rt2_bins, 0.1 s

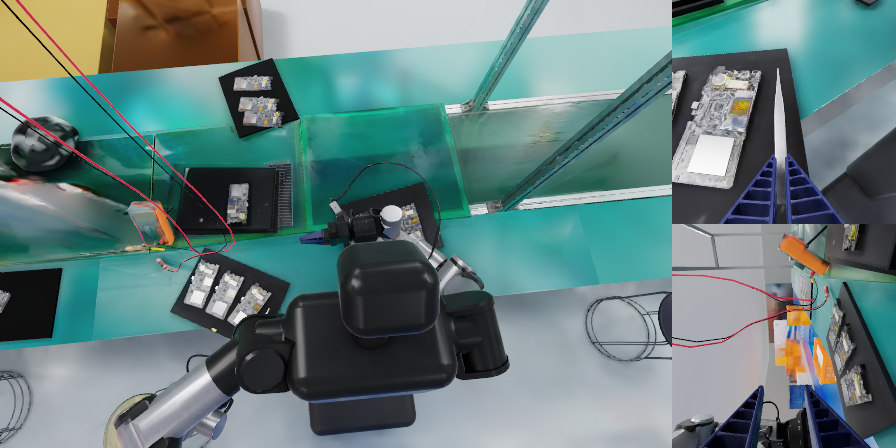R 310 142 174, 0 100 -1, 0 -1 -100, 35. L 34 326 60, 72 -43 -54, -51 -86 0, 9. Camera 0 55 1288, 30 -2 -95, -9 -100 -1

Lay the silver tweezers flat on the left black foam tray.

0 128 130 128 128 128 128 166 128 128 128 128 128 128 255
